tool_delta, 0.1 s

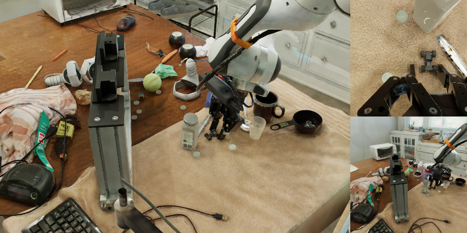R 127 861 967, -31 94 -18, -49 1 87, 39. Camera 879, 0 64 77, 100 0 0

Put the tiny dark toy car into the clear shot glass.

R499506504500501497501
